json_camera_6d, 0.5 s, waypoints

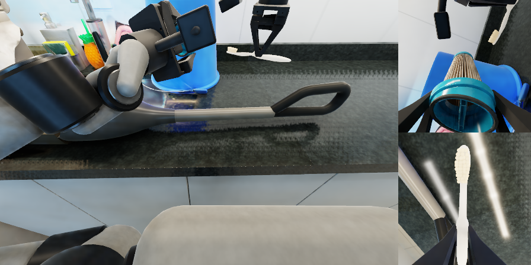R 150 -203 377, -1 71 71, 36 -66 66, 12. L -28 -189 307, 50 -59 64, 32 81 49, 59. Base. Camera 291, 0 -70 -71
{"right": {"position": [0.150, -0.203, 0.377], "rotation": [-0.935, -0.256, 0.246, 0.355, -0.660, 0.662], "gripper": 0.012}, "left": {"position": [-0.028, -0.189, 0.307], "rotation": [0.807, 0.042, -0.589, 0.318, 0.810, 0.493], "gripper": 0.059}, "base": [0.000, 0.000, 0.000]}

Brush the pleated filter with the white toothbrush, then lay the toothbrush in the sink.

{"right": {"position": [0.152, -0.207, 0.372], "rotation": [-0.911, -0.292, 0.292, 0.413, -0.648, 0.640], "gripper": 0.000}, "left": {"position": [0.016, -0.190, 0.323], "rotation": [0.789, 0.004, -0.615, 0.376, 0.787, 0.488], "gripper": 0.018}, "base": [0.000, 0.000, 0.001]}
